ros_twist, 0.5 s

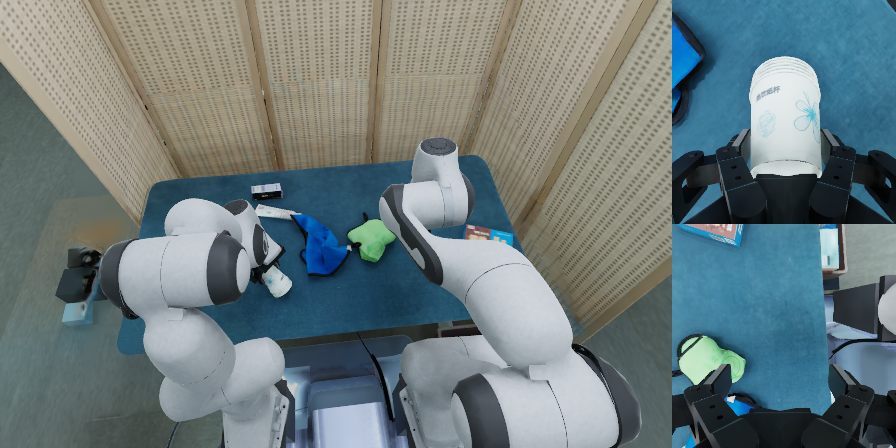R 337 -223 318, -3 -4 -100, -100 8 2, 85. L 377 221 80, -8 -10 -99, -77 64 0, 59. Camera -194 5 1187, 56 -1 -83, -5 -100 -2

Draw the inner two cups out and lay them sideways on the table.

right_twist: {linear: {x: 0.010, y: 0.168, z: -0.006}, angular: {x: -0.27, y: 0.22, z: -0.32}}
right_gripper: {position: 0.085}
left_twist: {linear: {x: 0.034, y: 0.040, z: -0.032}, angular: {x: -0.55, y: 0.45, z: 0.01}}
left_gripper: {position: 0.059}
